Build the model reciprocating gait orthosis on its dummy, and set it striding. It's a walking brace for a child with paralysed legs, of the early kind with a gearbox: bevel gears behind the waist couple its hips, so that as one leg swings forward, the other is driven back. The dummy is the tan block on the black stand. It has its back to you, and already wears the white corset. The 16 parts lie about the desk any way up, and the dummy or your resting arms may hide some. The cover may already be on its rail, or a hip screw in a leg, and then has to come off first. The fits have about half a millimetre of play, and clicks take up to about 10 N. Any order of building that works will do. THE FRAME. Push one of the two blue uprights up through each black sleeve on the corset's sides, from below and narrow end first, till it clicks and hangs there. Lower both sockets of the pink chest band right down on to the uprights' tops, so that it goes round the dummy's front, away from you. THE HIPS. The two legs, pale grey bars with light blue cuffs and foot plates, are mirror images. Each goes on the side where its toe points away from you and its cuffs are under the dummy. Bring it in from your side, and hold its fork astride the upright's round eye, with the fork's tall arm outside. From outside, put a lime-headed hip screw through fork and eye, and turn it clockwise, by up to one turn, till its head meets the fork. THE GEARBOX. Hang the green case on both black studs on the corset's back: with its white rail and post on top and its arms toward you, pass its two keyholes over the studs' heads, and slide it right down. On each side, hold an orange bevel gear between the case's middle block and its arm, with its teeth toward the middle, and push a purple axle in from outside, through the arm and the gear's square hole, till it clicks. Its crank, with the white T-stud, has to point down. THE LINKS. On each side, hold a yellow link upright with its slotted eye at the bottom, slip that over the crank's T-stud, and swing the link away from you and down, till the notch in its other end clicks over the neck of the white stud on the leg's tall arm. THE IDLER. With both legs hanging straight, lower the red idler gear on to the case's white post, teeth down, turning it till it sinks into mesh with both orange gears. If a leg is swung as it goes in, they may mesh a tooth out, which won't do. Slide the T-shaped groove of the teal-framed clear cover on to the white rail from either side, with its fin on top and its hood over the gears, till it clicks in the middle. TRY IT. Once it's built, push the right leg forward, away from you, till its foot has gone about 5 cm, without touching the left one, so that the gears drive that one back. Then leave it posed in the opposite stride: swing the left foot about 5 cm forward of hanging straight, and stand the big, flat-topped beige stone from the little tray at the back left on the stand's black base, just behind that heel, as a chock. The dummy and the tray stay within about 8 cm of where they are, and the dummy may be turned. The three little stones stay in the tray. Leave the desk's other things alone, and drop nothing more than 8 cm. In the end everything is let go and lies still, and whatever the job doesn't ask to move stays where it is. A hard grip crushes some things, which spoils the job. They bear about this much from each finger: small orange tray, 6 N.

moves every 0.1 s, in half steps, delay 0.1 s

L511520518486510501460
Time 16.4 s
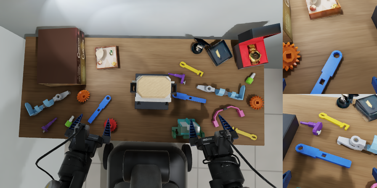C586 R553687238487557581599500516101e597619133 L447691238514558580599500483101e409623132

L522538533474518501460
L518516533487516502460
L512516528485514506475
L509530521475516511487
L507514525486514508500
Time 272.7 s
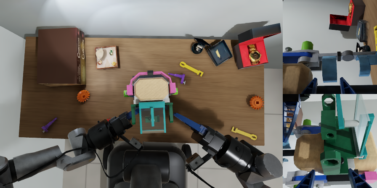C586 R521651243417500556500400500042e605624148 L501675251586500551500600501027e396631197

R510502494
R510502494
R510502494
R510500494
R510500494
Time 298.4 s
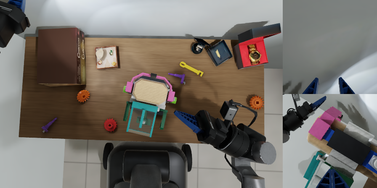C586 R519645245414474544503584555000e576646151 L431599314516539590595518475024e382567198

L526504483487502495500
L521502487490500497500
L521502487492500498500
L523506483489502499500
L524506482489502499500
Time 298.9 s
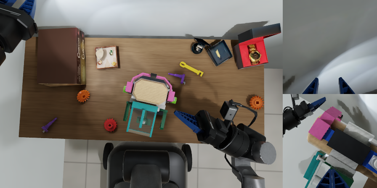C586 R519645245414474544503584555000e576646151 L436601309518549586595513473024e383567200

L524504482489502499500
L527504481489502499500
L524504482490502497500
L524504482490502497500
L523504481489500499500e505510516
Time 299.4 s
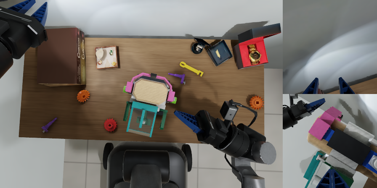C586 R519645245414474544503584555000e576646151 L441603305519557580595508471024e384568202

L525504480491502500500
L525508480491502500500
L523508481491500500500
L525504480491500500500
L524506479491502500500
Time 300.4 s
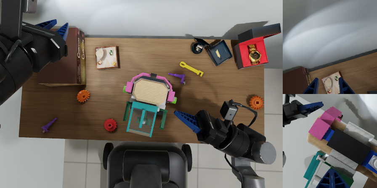C586 R519645245414474544503584555000e576646151 L452607294519570569595503470024e387569210

L522508478491500500500
L524508479491500500500
L523506481491500500500
L524506479490502501500
L522508478490502501500
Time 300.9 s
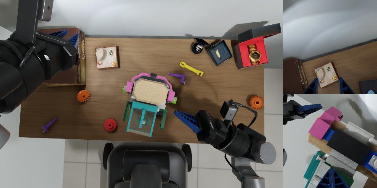C586 R519645245414474544503584555000e576646151 L457609289519576563595501470024e390569214

L514504487
L512504486496500500500
L515506481493500501500
L522508478492500502500
L522508478492500502500
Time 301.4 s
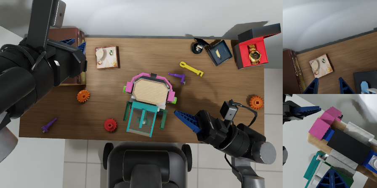C586 R519645245414474544503584555000e576646151 L461610285518579558596500471024e392569218

L522508478493502501500
L521508480493500501500
L520508477490500501500
L523508476490502501500
L514504487
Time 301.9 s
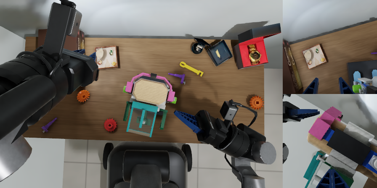C586 R519645245414474544503584555000e576646151 L466612279517584552596498471024e396569222

L512506486495500502500
L515508481492498502500
L519508479492500502500
L519506479493500501500
L519508479493500501500
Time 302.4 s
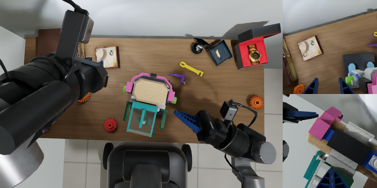C586 R519645245414474544503584555000e576646151 L470614274516587547596498472024e400569226

L520508477492500502500
L520508477492500502500
L519508479492502502500
L512506486
L512506486495500502500
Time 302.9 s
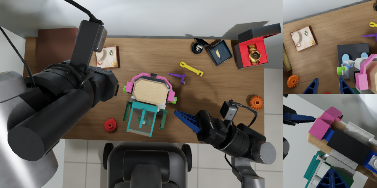C586 R519645245414474544503584555000e576646151 L474616269515590541596497471024e404568229

L515508481494498503500
L519508479492500502500e518482505
L519508479492500502500e516478504
L516506479494498503500
L517508478492500502500
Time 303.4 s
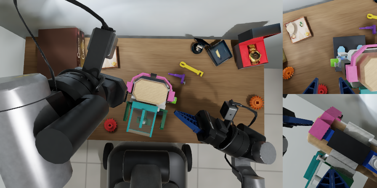C586 R519645245414474544503584555000e576646151 L478618264512593535596498473024e408566231

L517508478492500502500
L519508479492500502500
L512506486e512484500
L511506485496500502500e510480499
L513506482494498503500
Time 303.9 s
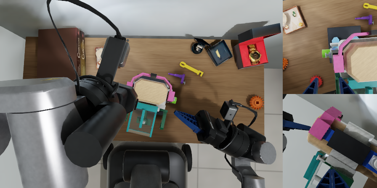C586 R519645245414474544503584555000e576646151 L482621259510595529596498474024e413564234

L519508479492500502500
L518510480492498502500
L517510478492498502500
L517510478494500503500e520484505
L517508478494500503500e521482503
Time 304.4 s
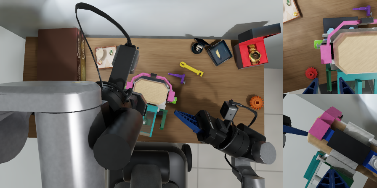C586 R519645245414474544503584555000e576646151 L486623254508597523597498475024e417563236

L516508479494500503500
L512506486
L511506488495500502500
L513506485495498502500
L512506484495498502500e518488501
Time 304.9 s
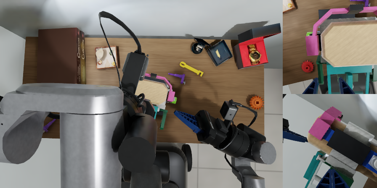C586 R519645245414474544503584555000e576646151 L490625250506598518597498476024e422561237

L511506485494500503500e514486499
L511504488
L511504488497500501500
L509504489496500500500
L509506489495500502500
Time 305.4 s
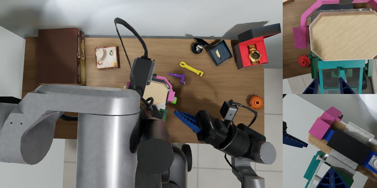C586 R519645245414474544503584555000e576646151 L492626247504599514597499476024e425560238

L508504491
L507504492
L507502492497500501500
L505504491
L505504491496498502500
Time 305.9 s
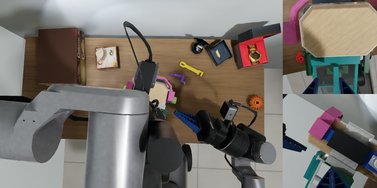C586 R519645245414474544503584555000e576646151 L494627245504599512597499477024e427560238

L507504492
L507502492
L505502491497500501500
L508504491
L507504492497500501500
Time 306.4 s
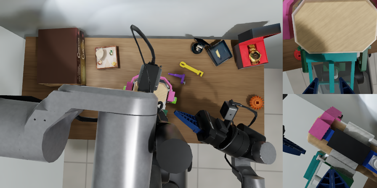C586 R519645245414474544503584555000e576646151 L495628243502600509597500477024e429560239

L506502494
L503500495
hold
hold
hold
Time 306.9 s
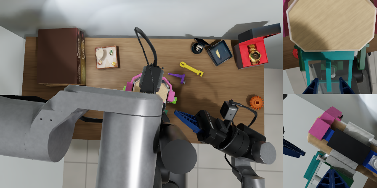C586 R519645245414474544503584555000e576646151 L496628242502600509597500478024e430560239

R496498502 L502508501499500502500
R494498503 L502514504
R489496503 L502516505
R489496503 L500514504499500502500
R491496504 L501514503
R494496503 L501510503
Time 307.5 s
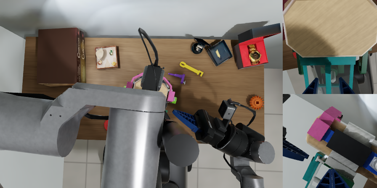C586 R518645245414474545503584554000e576646151 L496632243500600508597501478024e432561240

R491496504 L501510503
R489496503 L501510503501500503500
R489496503 L500510500e505496498
R491496504 L499510502
R490496506 L499510502
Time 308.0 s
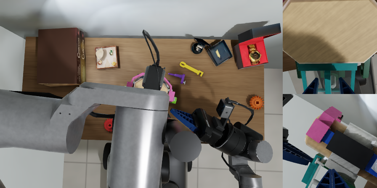C586 R516644246414474545503584554000e576647152 L496634244499600508597503478024e433562241

R491496504 L499508502
R492494502 L500508500
R492496502 L500510500
R491496504 L500510500
R491496504 L500508500
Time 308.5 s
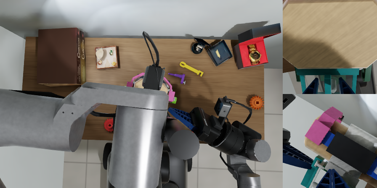C586 R514644247414474545503584554000e575647152 L496636244499600509597503478024e433562241

R492496502 L500506500
R491496504e509500505
R494496503e509498505 L500502500500500500475
R497498498 L500500500500500500475
L500500500500500500489
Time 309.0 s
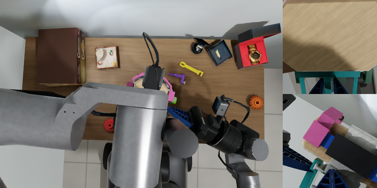C586 R513643248414474545503584554000e576647153 L496637244499600509597503478007e433563241

L500500500500500500493
L500500500500500500493
L500500500500500500493
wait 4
L503500499496500500493
L507500499494500499493
L510500499
L511500497496500500493
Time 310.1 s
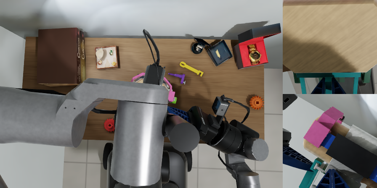C586 R513643248414474545503584555000e576647153 L497636244500600507598502478007e433563241

L513500498
L513500498
L514502496
L514500496
L508500498
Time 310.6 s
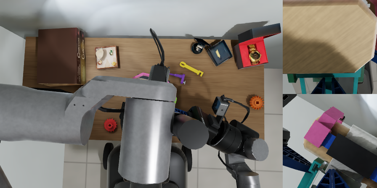C586 R513643248414474545503584555000e576647153 L500636243500600505597502478007e436564242

L507500499
L510500499
L508502498
hold
hold
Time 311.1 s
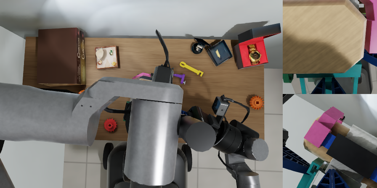C586 R513643248414474545503584555000e576647153 L501637243500600505597502478007e438564242

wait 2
L508500498
L515500497
L519500495
L522502494
L524502495
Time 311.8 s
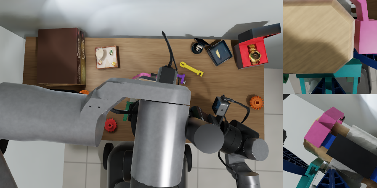C586 R513643248414474545503584555000e576647153 L504637242499600505597502478007e441564242

L524500495
L528502495
L531502494
L500500500500500500493
L500500500
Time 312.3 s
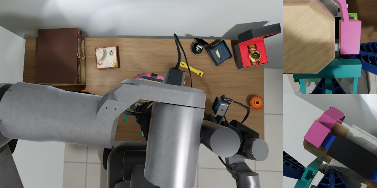C586 R513643248414474545503584555000e576647153 L507637241499600505597502478007e444564242

hold
hold
hold
hold
L502500501
L504500500
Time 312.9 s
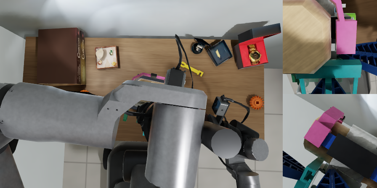C586 R513643248414474545503584555000e576647153 L508637241498600505597503478007e445564242

L507498499
L508498498
L511500497
L513500498
L511500497
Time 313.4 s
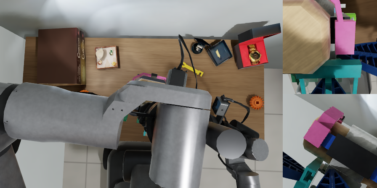C586 R513643248414474545503584555000e576647153 L508637241497600505597504478007e446563242

L508500498
L508500498
L508500498
L508500498
L507500499
L505500498
L505500498
L505498498
L505498498
L505500498
L505500498
L505498498
L505498498
L505500498
L504500500
L503500499
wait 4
L505498498
L508498498
L511500497
L511500497
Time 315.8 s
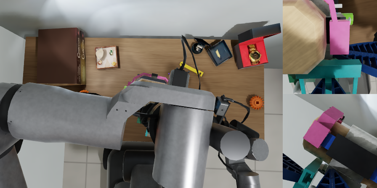C586 R513643248414474545503584555000e576647153 L510637241498600505597503478007e447564242

L510500499
L508500498
L506500497
L505500498
L505500498
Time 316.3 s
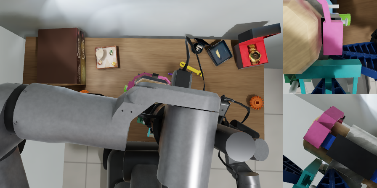C586 R513643248414474545503584555000e576647153 L511637241497600505598504478007e449564242

L504500498
hold
L503500499
L503498499
L504498498
L504500498
hold
L503498499
L503498499
L503500499
L506500497
L509500496
L515500494
L517500494
L517500494
L520498493
L523498492
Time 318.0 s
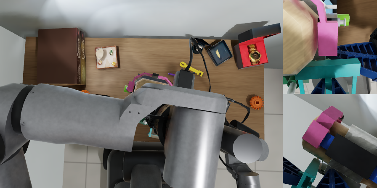C586 R513643248414474545504584554000e576647153 L512637241496600506598505479008e451564242

L525500493e512512502
R505498496 L526500491e512512502
R508498493 L528500491497500494493
R507498492 L526500491498500495493
R507500492 L520500493498502495493
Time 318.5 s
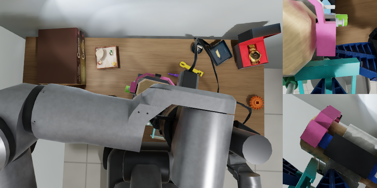C586 R515644248415475546504584554000e576647152 L514637240495600506598506479008e453565242

R508500491 L517500494498502495492
R508500491 L517500494
R506500490 L515500494
R506502490 L512500495
R509502489 L511500497
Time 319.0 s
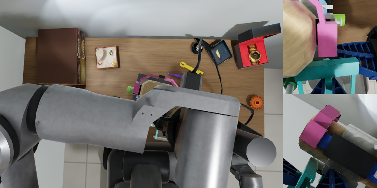C586 R517644247415474545504584555000e577646152 L516637239497600505598504478008e454565242

R509502489 L510500499
R508504491 L507500499
R508504491 L506500501
R510506490 L506500501
R510506490 L506500501
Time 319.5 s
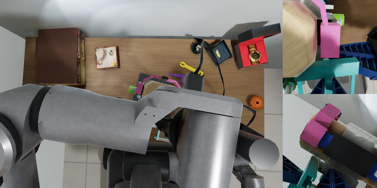C586 R519644246415473545503583555000e577646151 L518637239498600505597503478008e455565242

R510508490
R510508490
R509508492e491502495
R506508494e490502497
R502506497
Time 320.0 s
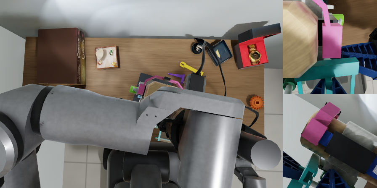C586 R520644244415473545503583555000e577646151 L518637238498600504597503478008e455565242

R502506497
R502506497
R500506496
R500506496
R500506496
R500506496
R500506496
R500506496
R500506496
R500506496
R500506496
R500506496 L496500502
R500506496 L493500505
R500506496 L490500506
R502504497 L488500505
R502502497 L489500503
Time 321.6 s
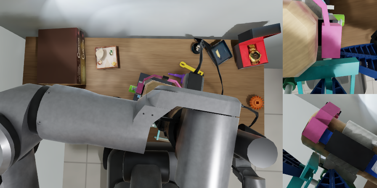C586 R520645243414474544503583555000e577646150 L517637240498600505598503479008e454565242

R505500503 L489500499
R505500503 L488500500
R505500503 L487500499
R503498502 L488500500
L489500499
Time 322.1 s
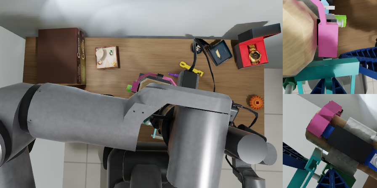C586 R520645244414474544503584555000e577646150 L514637240498600505598503479008e452565243

L489500499
L491498500
L492498498
L492500498
L492500498
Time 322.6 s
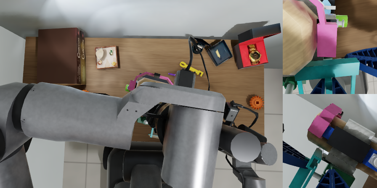C586 R520645244414474544503584555000e577646150 L513637241498600505598503479008e450565243

L492500498
L492498498
L491500500
L491500500
L492500498
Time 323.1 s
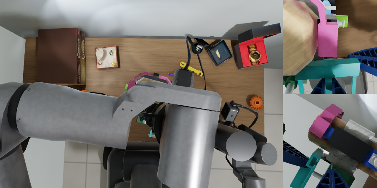C586 R520645244414474544503584555000e577646150 L512637241499600505598502478008e449565243

L492500498
L494500499
L494500499
L494500499
L494500499
L496500500
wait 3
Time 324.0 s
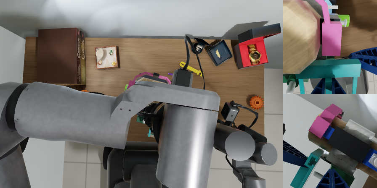C586 R520645244414474544503584555000e577646150 L512637241499600505598502478007e448565243

hold
R496498500486498508500 L498500499499502497493
R491496500473498519500 L497500498498504495493
R488496498469498522500 L497502498498504495493
R488496498469496522500 L496502500498504495493
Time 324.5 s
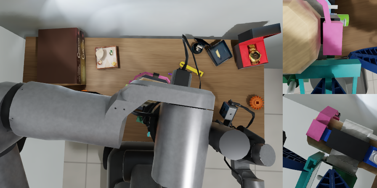C586 R519645244417473548494591541000e576645149 L511636241501600504597500477007e446565243

R486496497469496522500 L496502500498504495493
R487496499470498520500 L496502500498504495493
R490498497484498512500
R490498497485498510500
R489496499477498517500e512492491 L496502500499504497493
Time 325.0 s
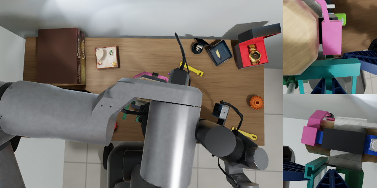C586 R517644244420471553479596519000e576644145 L510636241505600503597496475008e443566243

R490496497480498514500e511492493 L496502500
R490500494481496512500
R490498497477496517500
R492498498480498514500
R490498497481498512500
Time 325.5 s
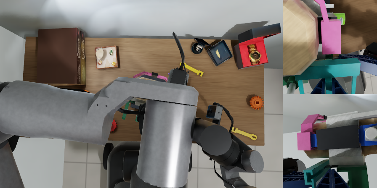C586 R516643244423471557465594500000e577642143 L510636241506600503596495473008e442566243

R489496499475496516500
R490496497481496512500
R490498497481498512500
R489498499477498517500
R490496497481498512500
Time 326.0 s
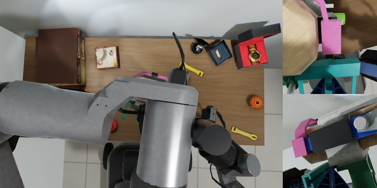C586 R514642244426473561453586481000e578641141 L510636241506600503596495473008e442567243

R495498497493498505500
R498500496
hold
hold
hold
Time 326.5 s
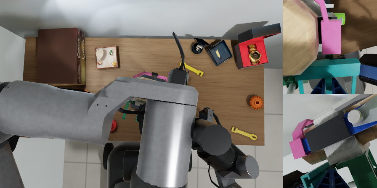C586 R513642244426473562451584478000e578640140 L510636241506600503596495473008e442567243

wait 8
L500502500
L503502499
L504502500
L505502498
hold
hold
L500502500
L499502502
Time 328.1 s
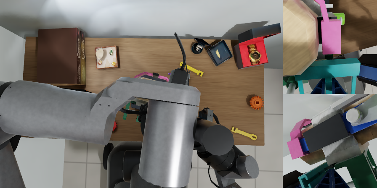C586 R513642244426473562451584478000e578640140 L511637241506600503596495473008e442567243

L497500501
hold
L497500501
hold
hold
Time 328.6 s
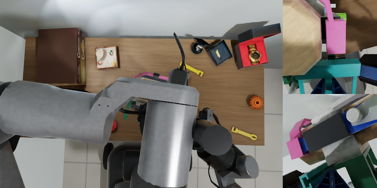C586 R513642244426474562451584478000e578640140 L510637241506600503596495473008e442567243

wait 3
R494498503
R488496505
R491498504
R492496502
R489496503
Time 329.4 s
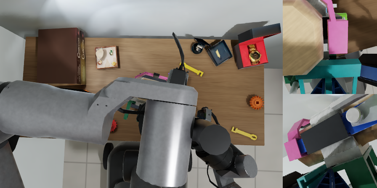C586 R512642245426474562451584477000e578640141 L510637241506600503596495473007e442567243

R488494505
R492494502
R492494502
R490494501
R489492503
